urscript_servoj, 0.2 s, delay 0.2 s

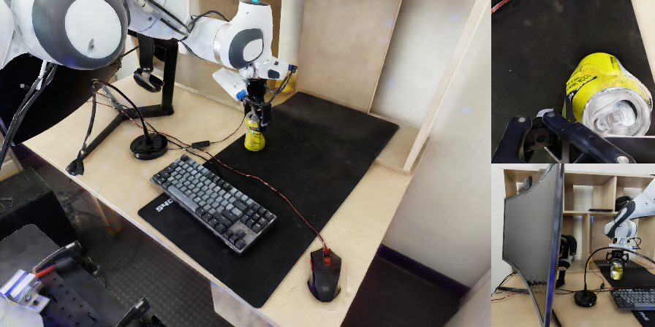R joints 1 51 -4 -72 4 125 24, 756 -19 91, 1 0 -100, 46 89 1, 88. Camera 86 -467 633, 61 44 -66, 58 -82 -1
servoj([0.0249, 0.8965, -0.0750, -1.2589, 0.0652, 2.1810, 0.4128])
rq_move(0)

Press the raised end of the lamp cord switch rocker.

servoj([0.0310, 0.7971, -0.0740, -1.2842, 0.0553, 2.0916, 0.3924])
rq_move(115)
